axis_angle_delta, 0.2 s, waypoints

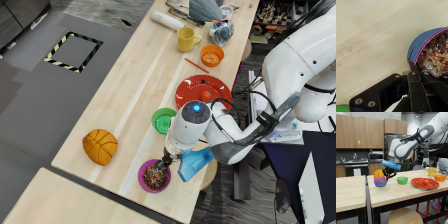R 503 299 88, 20 18 -96, 69 67 27, 2. Camera 481 494 904, 4 -45 -89, -100 -7 -1

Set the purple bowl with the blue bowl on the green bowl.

position: 0.0 0.2 3.3; rotation: 0.03 0.50 0.86 1.1; gripper: 0.0
